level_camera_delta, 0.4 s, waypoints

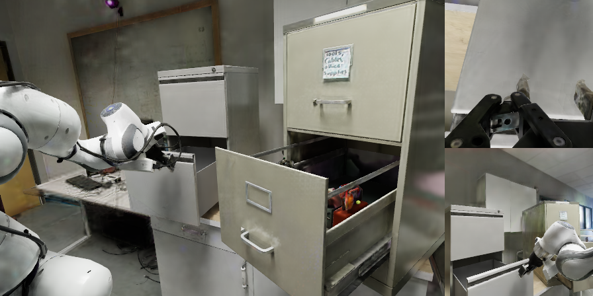R -236 309 957, 26 75 61, -92 0 39, 56. Camera 602, -1 24 97, 100 6 0

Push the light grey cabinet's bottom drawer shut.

R506499510500500500501
